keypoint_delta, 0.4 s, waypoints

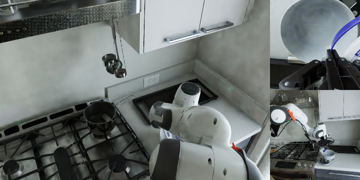R 182 864 738, -4 96 28, -87 10 -48, 5. Camera 1035, 0 64 76, 100 0 0

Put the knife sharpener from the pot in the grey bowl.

R541544544483501497492498504
